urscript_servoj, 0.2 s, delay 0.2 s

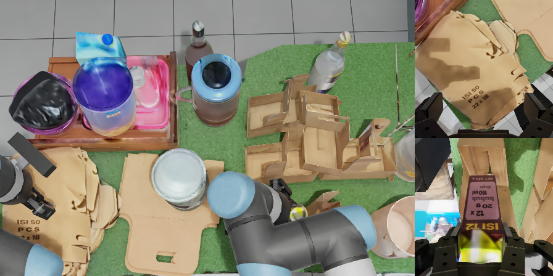R joints -166 -112 119 -87 -118 286, 275 -221 280, -4 -49 -87, 100 0 -5, 37. L joints -205 -117 116 -90 -90 18, 333 307 316, 3 -1 -100, -68 -73 -2, 85. Camera 154 -42 1351, 27 -1 -96, -2 -100 0
servoj([-2.8983, -1.9461, 2.0848, -1.5221, -2.0553, 4.9867]) # right
rq_move(143) # right
servoj([-3.5782, -2.0493, 2.0222, -1.5743, -1.5622, 0.3226]) # left
rq_move(0) # left

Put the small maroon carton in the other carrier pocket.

servoj([-2.9250, -1.8723, 2.3395, -1.8723, -2.0586, 4.9374]) # right
rq_move(254) # right
